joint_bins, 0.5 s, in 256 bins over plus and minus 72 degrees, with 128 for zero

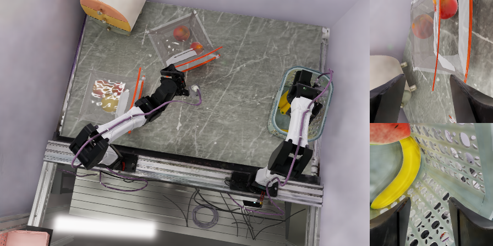R joints -10 100 82 -71 34 22, 274 -437 139, -6 -56 -83, -51 -69 51, 50. L joints -39 85 51 8 -17 54, 381 99 172, 85 -31 -43, -52 -32 -79, 59. Camera -52 -11 1371, 19 3 -98, 17 -99 0

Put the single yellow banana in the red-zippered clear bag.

127 130 115 144 129 127 139 128 128 128 128 128 128 168
